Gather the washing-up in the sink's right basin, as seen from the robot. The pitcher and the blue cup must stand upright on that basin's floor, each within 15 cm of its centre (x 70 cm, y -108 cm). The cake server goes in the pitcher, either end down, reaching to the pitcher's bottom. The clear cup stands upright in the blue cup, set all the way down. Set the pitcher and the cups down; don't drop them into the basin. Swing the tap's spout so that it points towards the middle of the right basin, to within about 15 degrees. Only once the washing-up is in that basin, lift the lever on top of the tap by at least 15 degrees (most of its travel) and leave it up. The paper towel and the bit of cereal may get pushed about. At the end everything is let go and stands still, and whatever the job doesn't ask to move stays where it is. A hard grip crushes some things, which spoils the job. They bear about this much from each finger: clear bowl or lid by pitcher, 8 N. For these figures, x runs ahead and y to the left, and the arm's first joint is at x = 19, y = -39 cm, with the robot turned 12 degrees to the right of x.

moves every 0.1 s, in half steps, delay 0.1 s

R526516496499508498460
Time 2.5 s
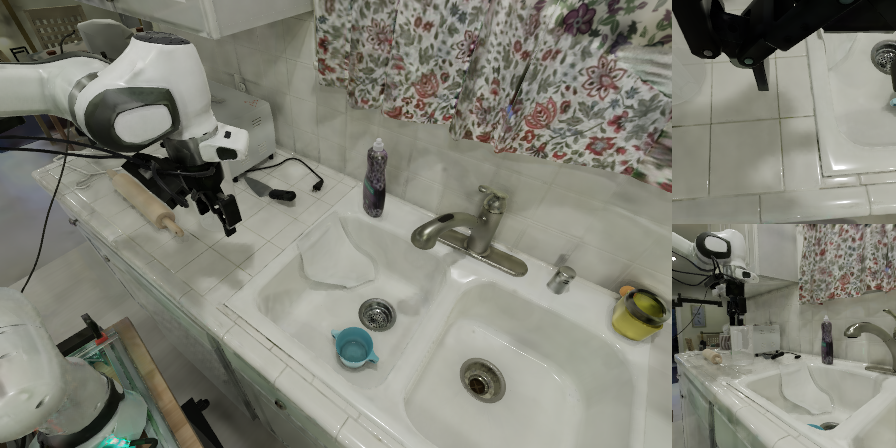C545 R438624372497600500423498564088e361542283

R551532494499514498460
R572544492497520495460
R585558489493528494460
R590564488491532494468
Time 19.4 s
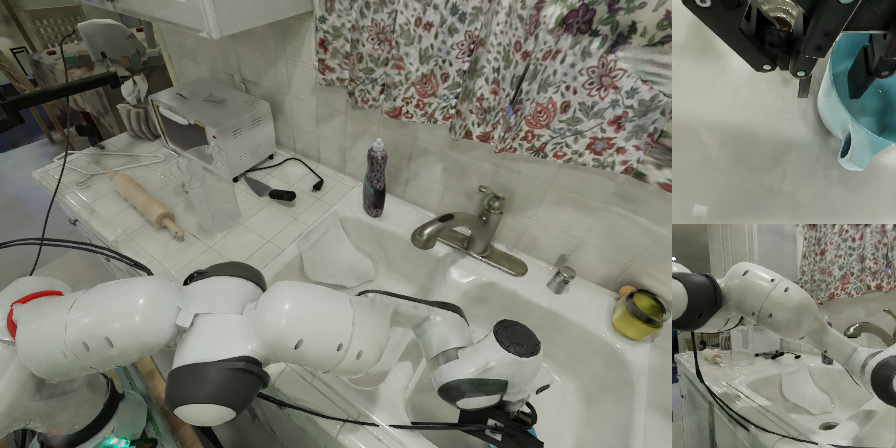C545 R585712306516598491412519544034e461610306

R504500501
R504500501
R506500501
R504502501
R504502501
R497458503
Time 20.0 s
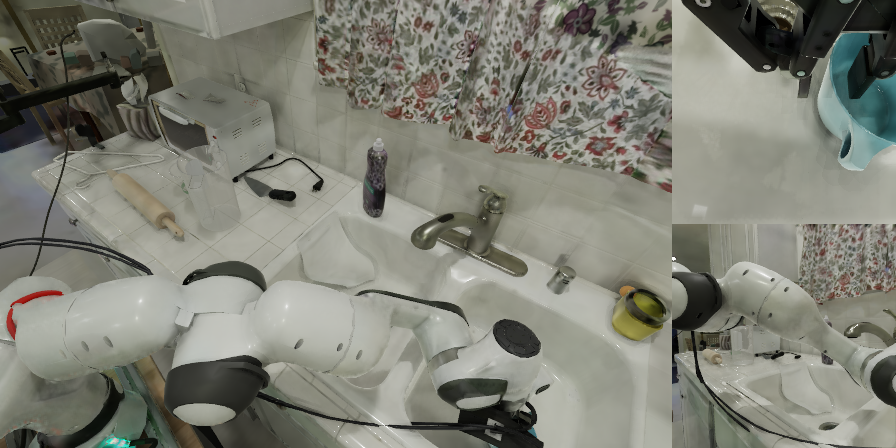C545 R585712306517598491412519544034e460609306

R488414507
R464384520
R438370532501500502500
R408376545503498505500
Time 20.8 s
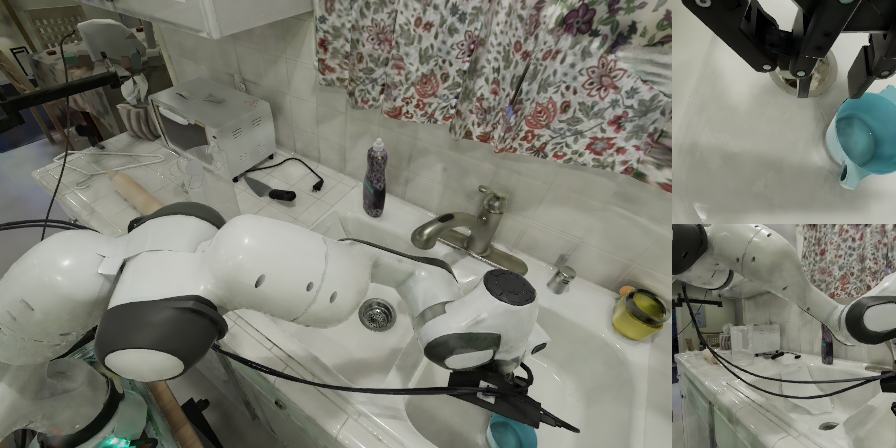C545 R574686314517598492411519542034e452582309

R479506503
R491508504
R499504504
R501498504
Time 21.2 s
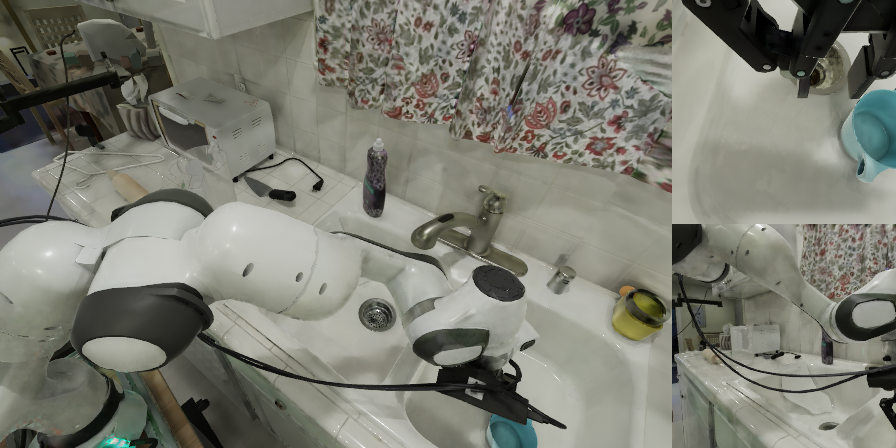C545 R570686315516598492411517542034e449577309

R503496503
R503496503
R504496501
hold
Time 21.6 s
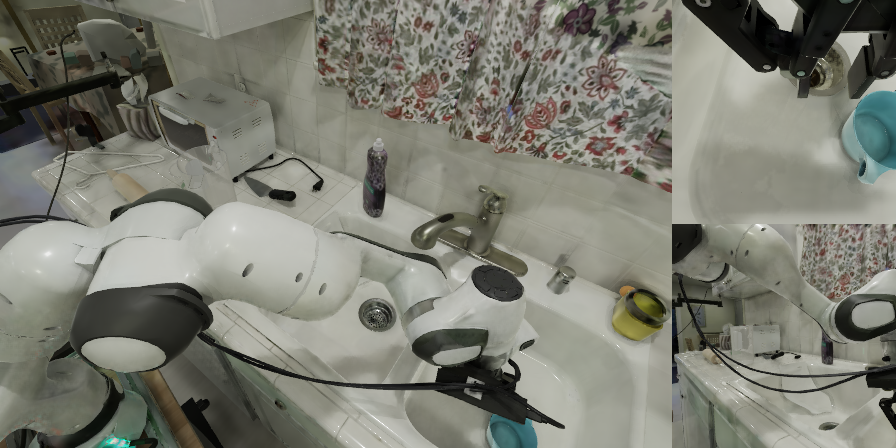C545 R570686315516598493411517542034e449577309

hold
R471476517
R439452538500498500500
R408430553500496500500
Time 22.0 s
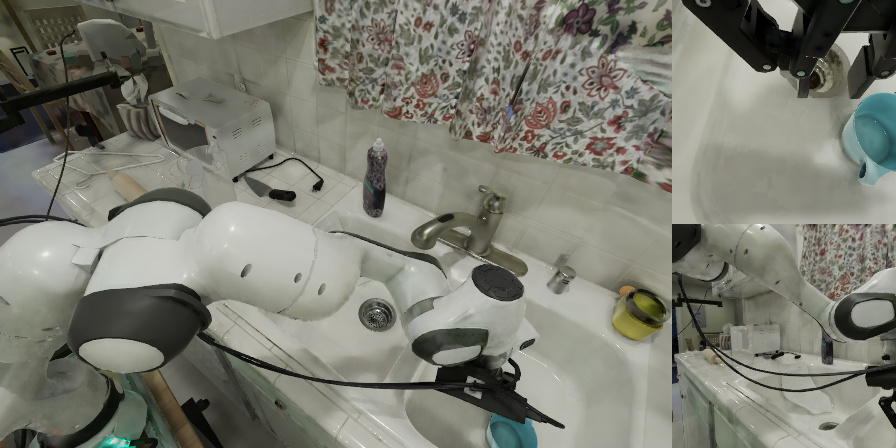C545 R569684316516599494411517543034e448575309

R385418561500494500500
R383422555500494500500
R385432545498494501500
R396446535498494501500
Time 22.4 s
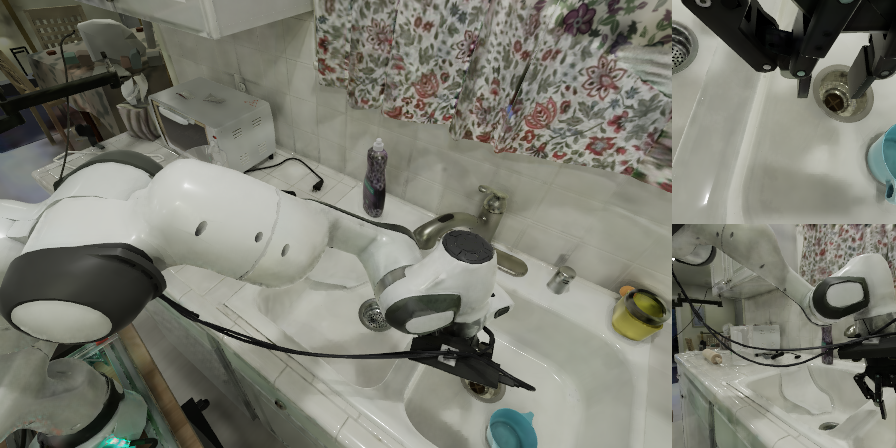C545 R557674326516599496410516540034e438564310

R403454531
R409458532498496500500
R413458533499496498500
R414456536499494498500
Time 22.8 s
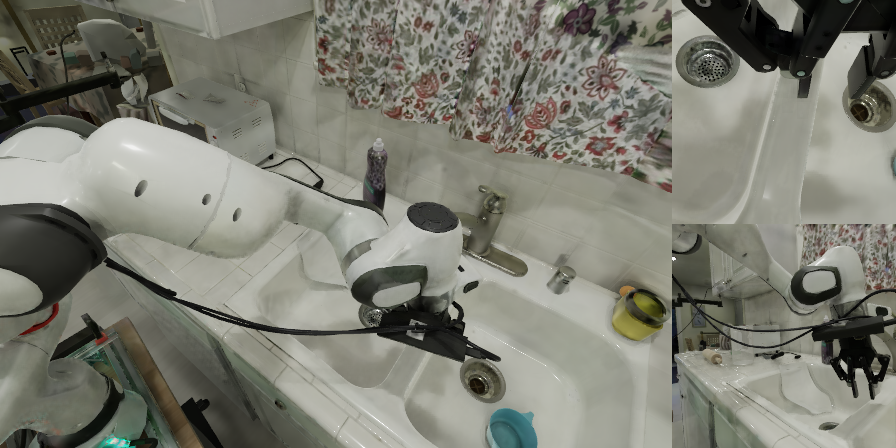C545 R544666333515599497409515538034e427554311

R414454536500494498500
R416454536
R416454538500494498500
R415454540
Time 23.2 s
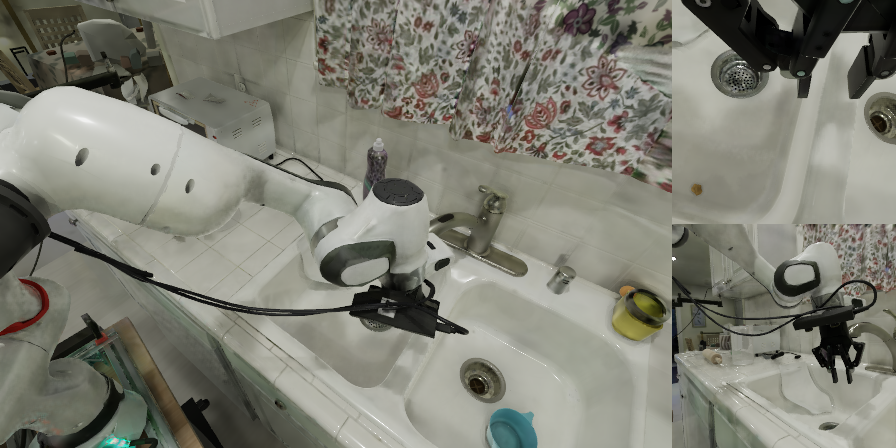C545 R532660339516599498408515535034e417548311

R417454541502494499500
R415454540
R415454540502494500500
R413456542504496501500
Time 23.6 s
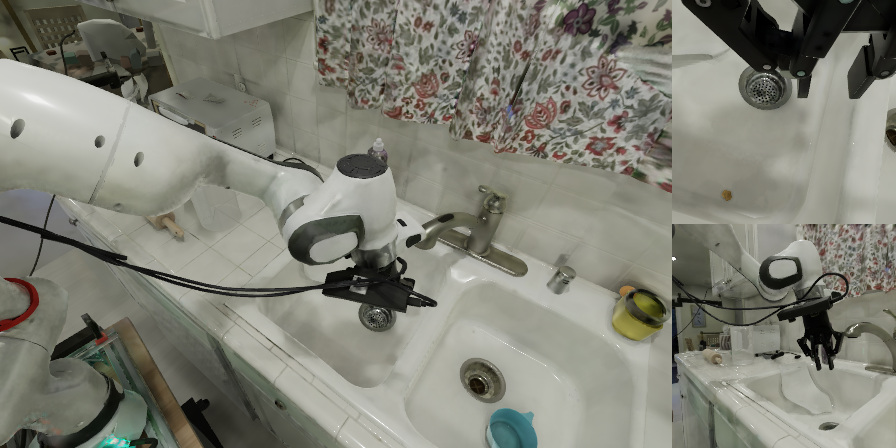C545 R521653346517599499407517532034e406543310

R412456544504494501500
R410456543503494503500
R410454543503494503500
R410454543503494503500
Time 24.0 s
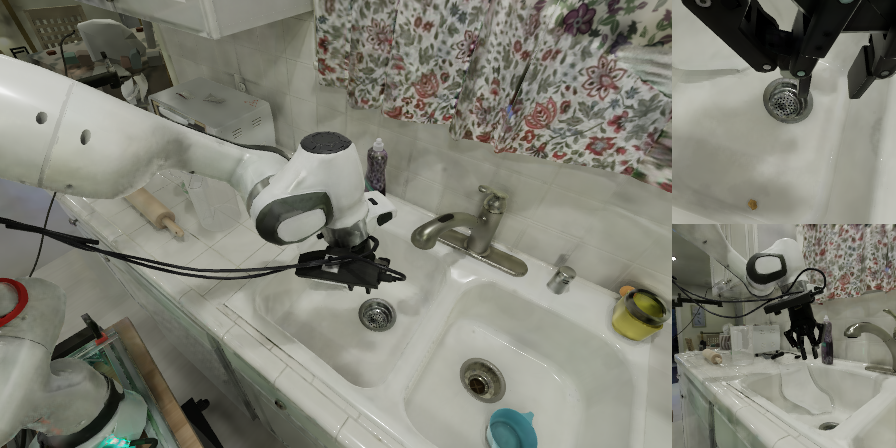C545 R510648353518598501406518528034e396540309

R410454545505494503500
R412454544505494503500
R412454546505494503500
R414454546504494501500
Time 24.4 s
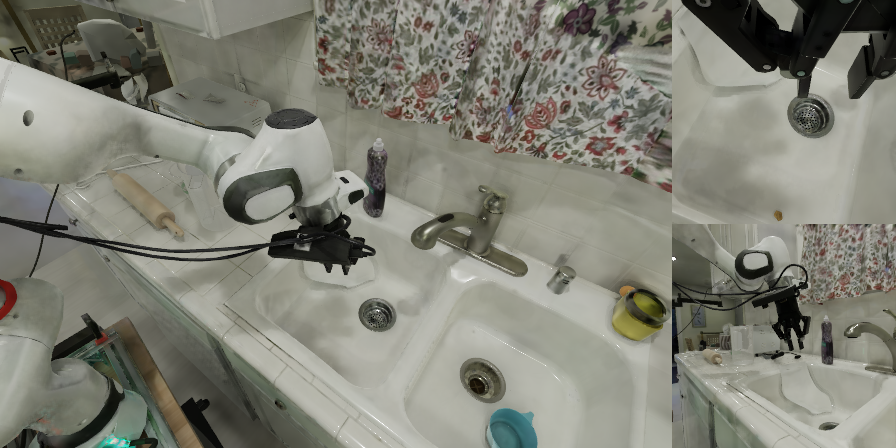C545 R500642359519598503405517525034e387538308

R414456546504492501500
R413456548506492501500
R411456548505492503500
R414456546505492503500
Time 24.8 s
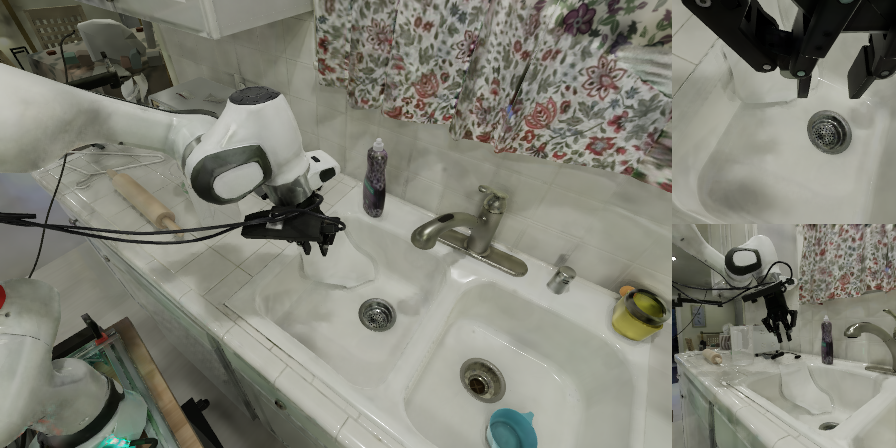C545 R487636367520598505404518521034e376538305

R413456548506492501500
R413456550506490501500
R413458550506490501500
R413458550506490501500
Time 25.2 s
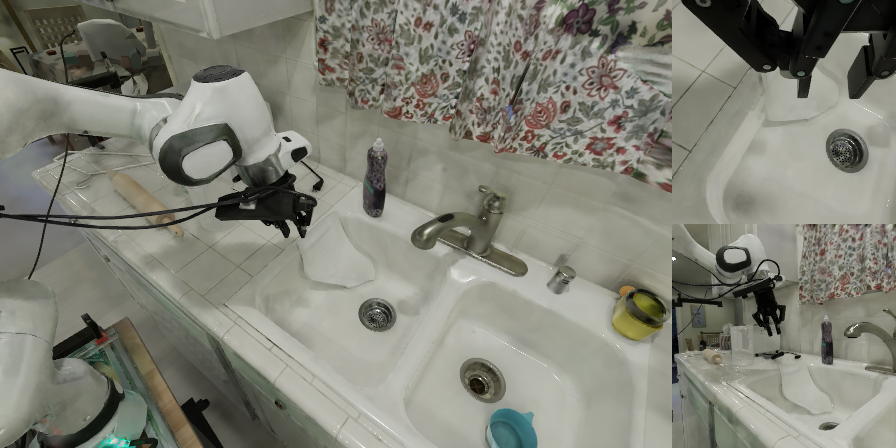C545 R476630375521597508403519516034e367539301

R413460550506490501500
R415460550506490501500
R414462552506488501500
R414462552508488502500
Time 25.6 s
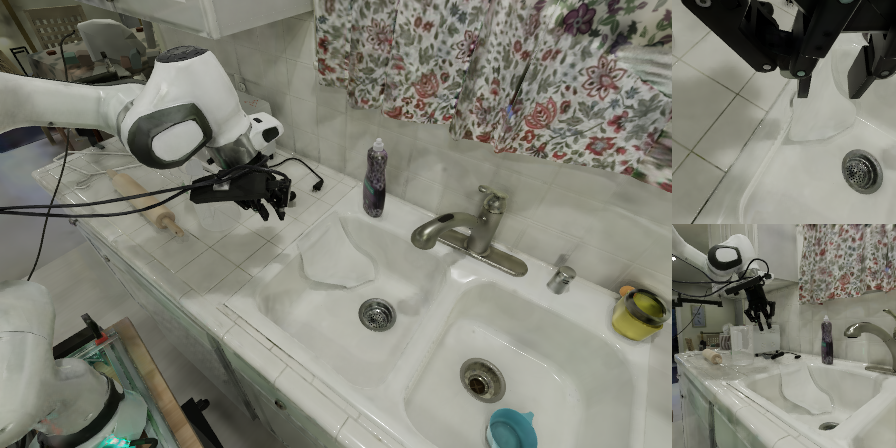C545 R464625383522597511403521511034e361540298

R414464552507488504500
R412464552505488503500
R412466554505488503500
R412466554506488501500
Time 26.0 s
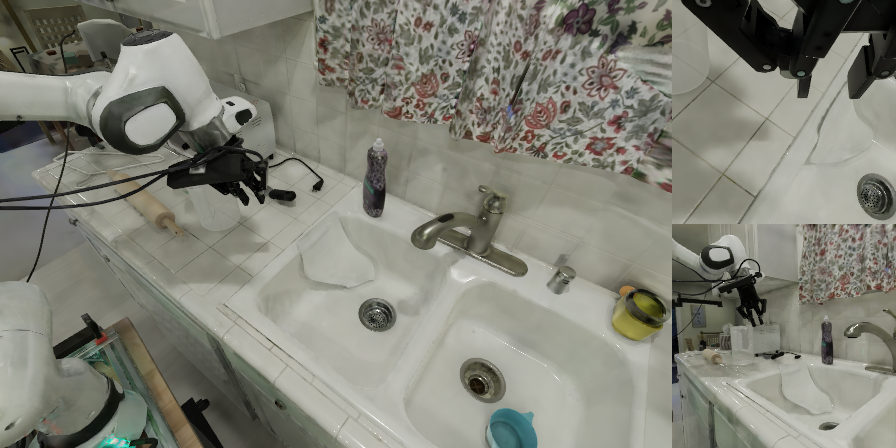C545 R454621389523596515403522506034e356541294

R411468556505488503500
R411470556505488503500
R411470556505486503500
R411472558505486503500
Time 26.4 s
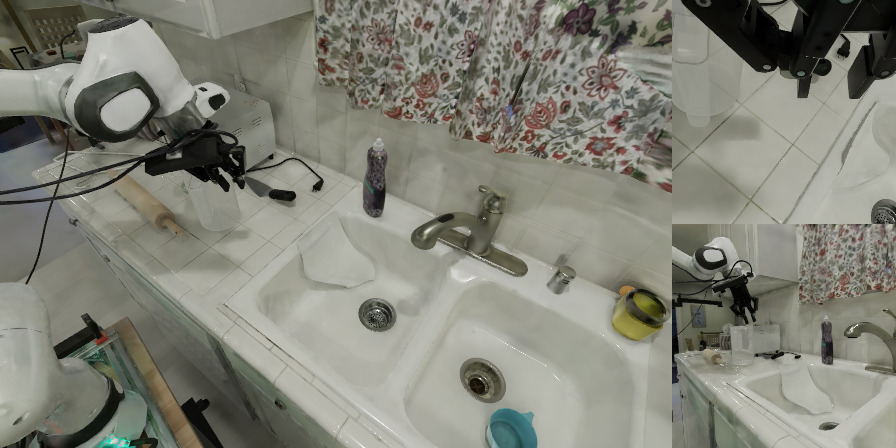C545 R442618397523595518403524500034e353543291

R410472560505486503500
R412472562505488503500
R413472564505488503500
R412472568507486504500
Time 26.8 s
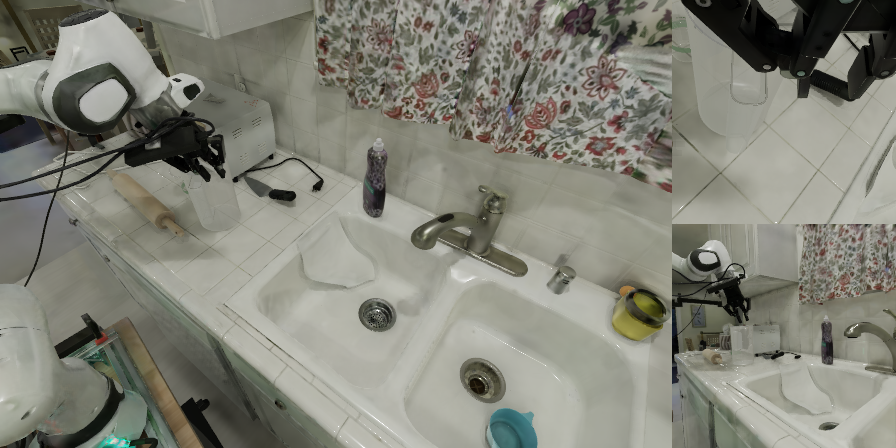C545 R428616405524595522404526493034e351544289

R414474569507486504500
R414476571507486504500
R415480575507488504500
R414482577507488504500
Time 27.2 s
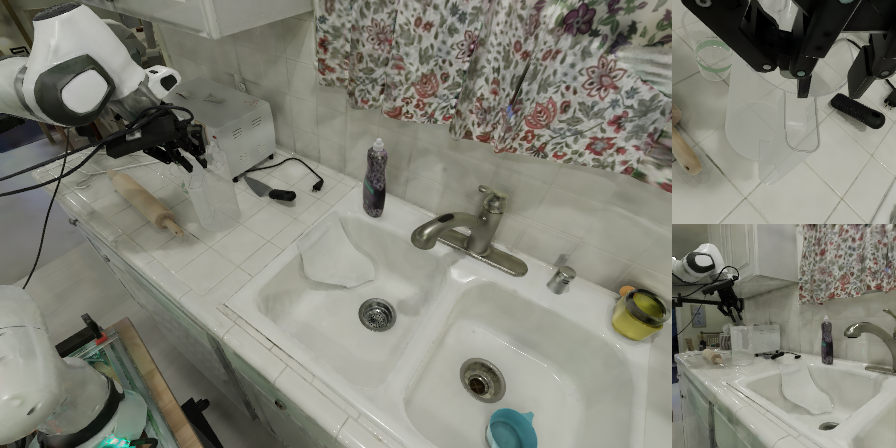C545 R416615413524594525405527488034e350544288

R413488581507486506500
R413492583507486506500
R412496585507486506500
R414500585505486505500
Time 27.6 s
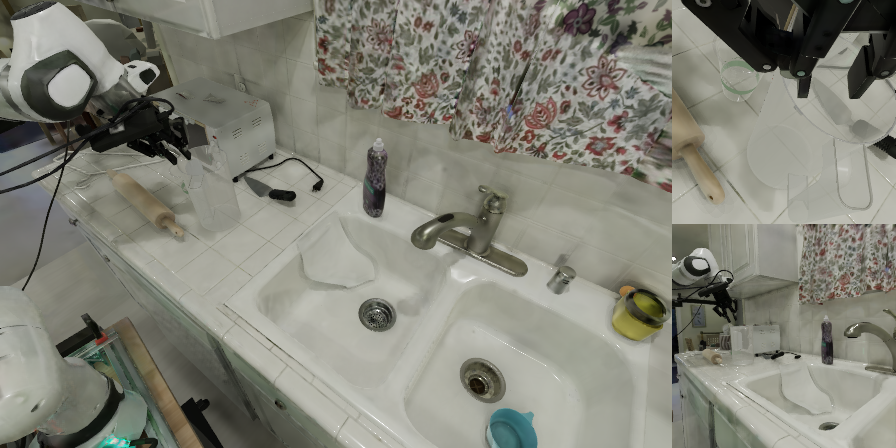C545 R406615419524593528406529483034e350544288

R414504585505488505500
R417506584505488505500
R420514585503488505500
R425520584503488503500
